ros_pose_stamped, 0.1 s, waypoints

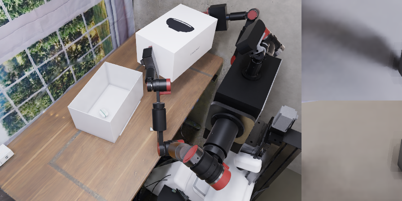R 410 -517 376, 93 14 -33, -34 5 -94, 63. L 490 -107 371, 47 -85 -21, 33 -5 94, 62. Camera -28 759 1190, 34 -55 -76, -85 -52 0
right_pose: {position: {x: 0.4097, y: -0.5175, z: 0.3758}, orientation: {x: -0.590, y: 0.561, z: -0.355, w: 0.459}}
right_gripper: {position: 0.0625}
left_pose: {position: {x: 0.4904, y: -0.1065, z: 0.3706}, orientation: {x: 0.720, y: 0.295, z: 0.073, w: 0.623}}
left_gripper: {position: 0.0618}

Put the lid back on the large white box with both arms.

right_pose: {position: {x: 0.4218, y: -0.4893, z: 0.3808}, orientation: {x: -0.592, y: 0.558, z: -0.346, w: 0.467}}
right_gripper: {position: 0.0612}
left_pose: {position: {x: 0.4928, y: -0.0921, z: 0.3741}, orientation: {x: 0.716, y: 0.308, z: 0.079, w: 0.622}}
left_gripper: {position: 0.0616}
